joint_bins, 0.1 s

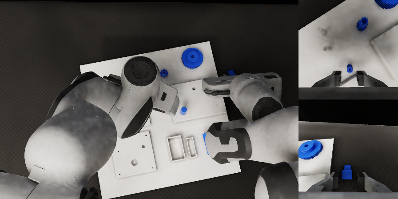R joints 5 40 -2 -133 -6 205 50, 580 -206 27, 53 5 -85, 9 -100 -1, 32. L joints -10 32 -9 -125 13 156 36, 510 55 33, -1 1 -100, -36 -93 -1, 30. Camera 276 35 1121, 21 0 -98, 0 -100 0

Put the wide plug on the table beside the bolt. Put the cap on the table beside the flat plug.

128 128 128 128 128 128 128 109 128 128 128 128 128 128 128 97
